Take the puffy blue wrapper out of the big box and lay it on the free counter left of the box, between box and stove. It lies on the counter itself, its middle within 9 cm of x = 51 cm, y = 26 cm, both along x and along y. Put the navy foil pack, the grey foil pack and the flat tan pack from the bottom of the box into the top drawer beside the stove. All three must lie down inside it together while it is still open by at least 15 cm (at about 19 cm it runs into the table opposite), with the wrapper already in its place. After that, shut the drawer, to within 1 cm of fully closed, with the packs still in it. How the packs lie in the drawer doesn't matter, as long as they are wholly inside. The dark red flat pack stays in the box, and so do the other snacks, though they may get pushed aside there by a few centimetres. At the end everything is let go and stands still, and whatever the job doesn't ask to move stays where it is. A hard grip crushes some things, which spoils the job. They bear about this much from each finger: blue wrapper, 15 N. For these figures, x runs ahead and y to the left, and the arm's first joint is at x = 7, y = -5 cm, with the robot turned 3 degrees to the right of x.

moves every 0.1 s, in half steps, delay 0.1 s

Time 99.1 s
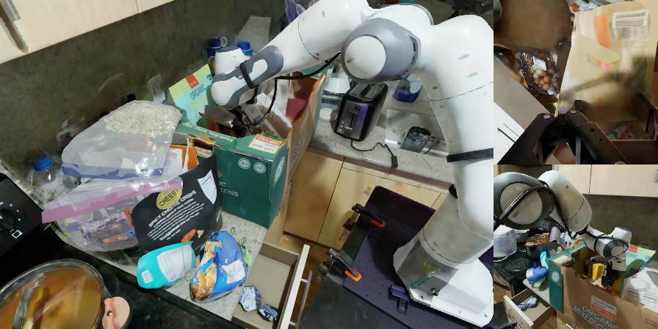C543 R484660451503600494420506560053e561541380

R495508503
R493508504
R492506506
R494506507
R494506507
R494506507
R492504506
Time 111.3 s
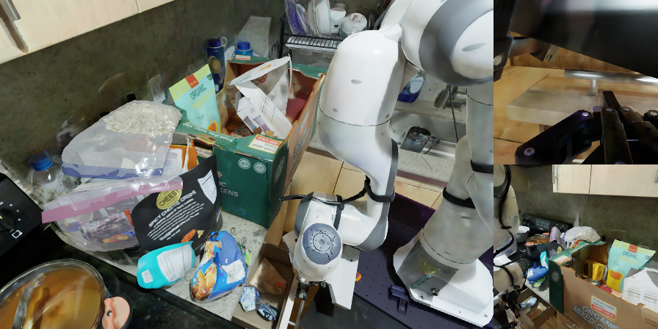C543 R537693336508597524462525411000e559524344

R413512526513502524500
R397512534516502529500
R410510529513502524500
R406510530511500521500
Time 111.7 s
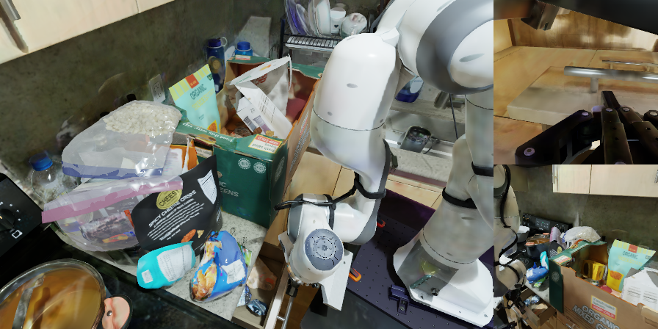C543 R528693340498595530459527413000e557525342

R406512532512500519500
R416512533510500517500
R411516534513502522500
R413518534515502522500
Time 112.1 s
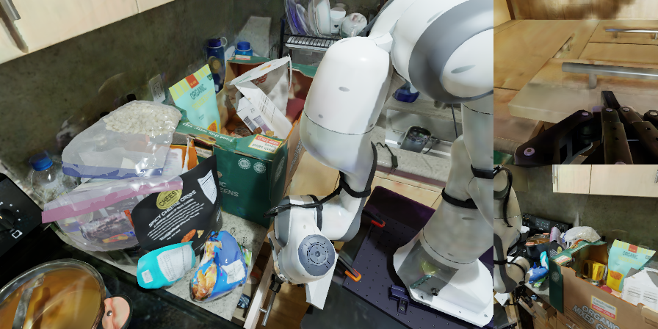C543 R516693345488592537455528415000e555527341

R430520526512502517500
R437522523514502520500
R445524522515502522500
R458526519514502520500
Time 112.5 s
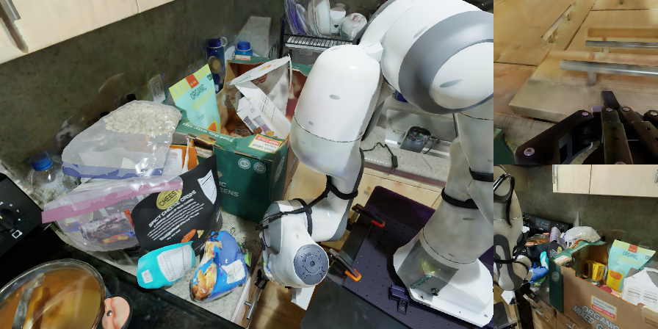C543 R505694349478587544451529418000e552530340

R465528516513502522500
R472530514513500522500
R472526514511500521500
R469524515511502521500
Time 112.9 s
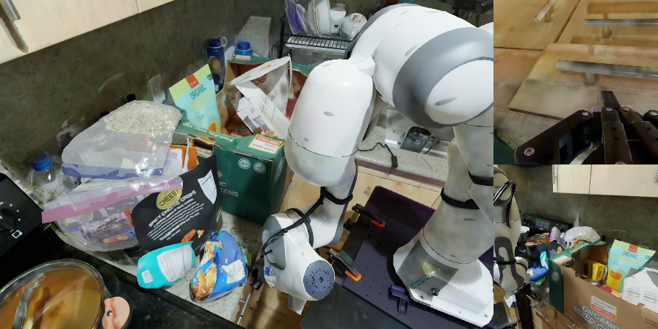C543 R501695350467580550447528420000e549533337

R469522515511502521500
R471518516510500517500
R469518517510500519500e475532508
R469518517510500519500e476534515
